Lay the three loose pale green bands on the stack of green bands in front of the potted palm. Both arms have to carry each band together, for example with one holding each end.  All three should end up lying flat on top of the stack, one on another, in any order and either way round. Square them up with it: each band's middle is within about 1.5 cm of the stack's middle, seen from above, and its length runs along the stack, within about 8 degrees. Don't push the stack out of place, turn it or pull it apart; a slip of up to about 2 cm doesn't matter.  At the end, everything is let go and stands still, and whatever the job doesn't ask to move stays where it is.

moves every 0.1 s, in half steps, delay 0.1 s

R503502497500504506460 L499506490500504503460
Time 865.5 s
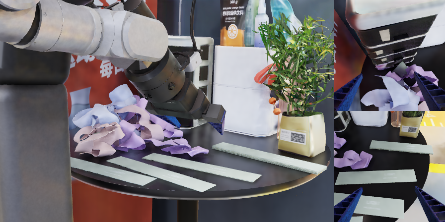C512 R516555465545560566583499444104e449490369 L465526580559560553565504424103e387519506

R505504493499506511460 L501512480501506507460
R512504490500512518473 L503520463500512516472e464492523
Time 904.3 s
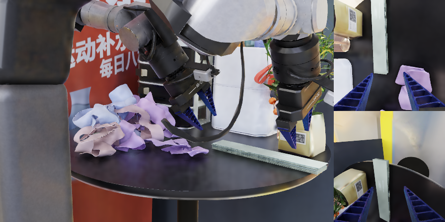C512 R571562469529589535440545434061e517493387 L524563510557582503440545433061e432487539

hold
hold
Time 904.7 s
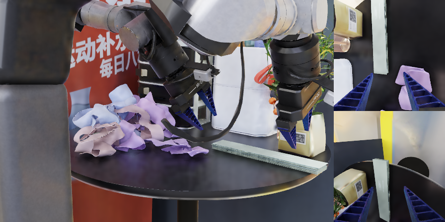C512 R571562469529589535440545434061e517493387 L524562510558582503440545433061e432487539

hold
hold
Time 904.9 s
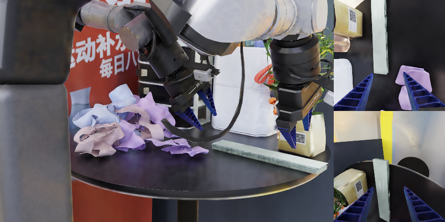C512 R571562469529589535440545434061e517493387 L524562510558582503440545433061e432487539

hold
hold
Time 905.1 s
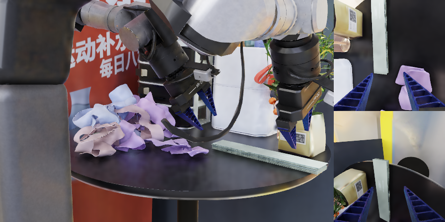C512 R571562469529589535440545434061e517493387 L524562510558582503440545433061e432487539

done
